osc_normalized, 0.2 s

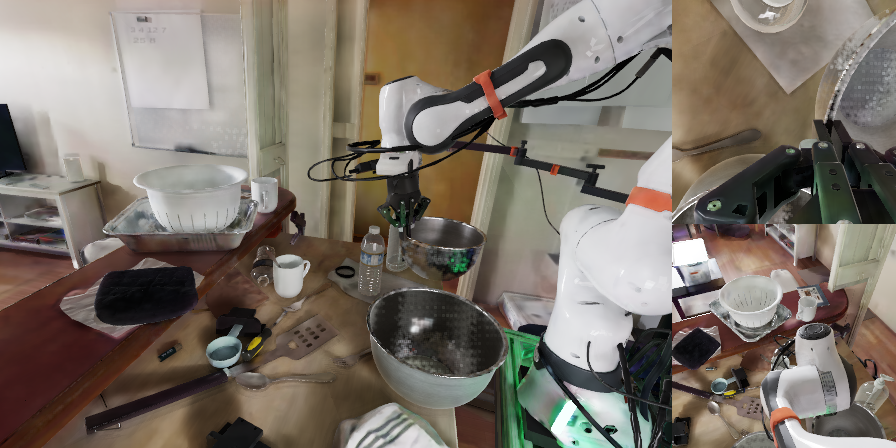R 356 -144 219, -13 -9 -99, -73 -67 16, 9. Camera 227 627 548, 34 -86 -38, -92 -39 4

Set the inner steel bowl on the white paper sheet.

[0.002, 0.000, -0.154, 0.004, -0.005, -0.001, 1.00]
